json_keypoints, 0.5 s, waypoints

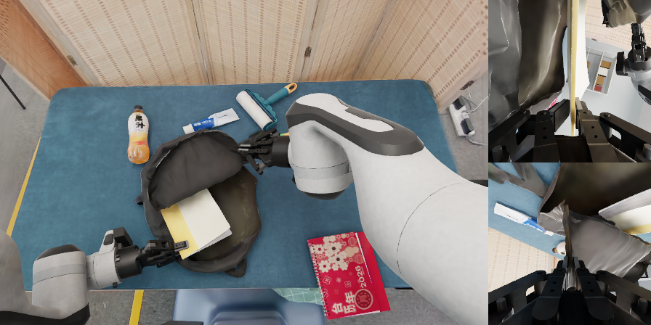R 539 9 205, 29 77 -57, -93 37 3, 5. L 301 174 98, 31 -94 -15, 28 -6 96, 9. Camera 220 -11 863, 39 3 -92, 3 -100 -2
{"right": {"points": [503.4, -82.7, 273.8, 550.2, 4.6, 204.9, 527.0, 14.0, 205.5]}, "left": {"points": [263.4, 286.8, 115.7, 305.2, 173.4, 112.1, 297.0, 175.1, 83.9]}}

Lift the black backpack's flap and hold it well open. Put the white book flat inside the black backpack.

{"right": {"points": [502.5, -82.6, 271.9, 547.0, 5.6, 202.9, 528.1, 13.2, 203.4]}, "left": {"points": [310.7, 247.9, 105.6, 351.4, 135.9, 88.2, 345.7, 138.5, 69.2]}}
